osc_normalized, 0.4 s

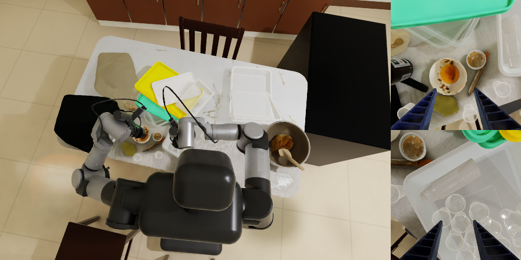R 297 72 115, 15 15 -98, 65 -76 -1, 48. L 327 299 164, 30 -12 -95, -48 -88 -4, 59. Camera 28 -2 1201, 30 1 -95, 8 -100 1

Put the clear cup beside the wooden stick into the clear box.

[-0.113, -0.615, 0.120, -0.062, 0.124, -0.327, 0.07, -0.210, -0.251, -0.115, 0.186, 0.307, -0.311, -0.13]
